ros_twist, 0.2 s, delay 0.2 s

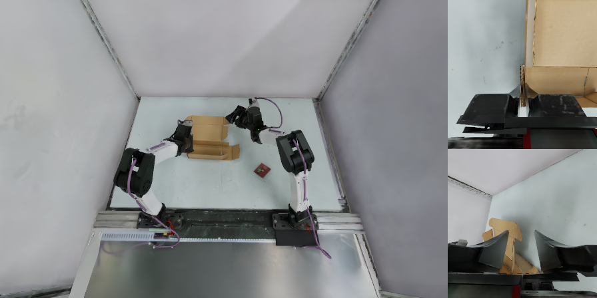R 518 -26 110, 79 51 -34, 18 -72 -67, 63. L 373 208 46, 62 -1 -78, -3 -100 -1, 8. Camera -179 2 985, 50 2 -87, 1 -100 -1

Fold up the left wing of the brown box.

right_twist: {linear: {x: 0.000, y: 0.027, z: 0.001}, angular: {x: 0.00, y: 0.00, z: 0.00}}
right_gripper: {position: 0.064}
left_twist: {linear: {x: 0.000, y: 0.000, z: 0.000}, angular: {x: 0.00, y: 0.00, z: 0.00}}
left_gripper: {position: 0.001}
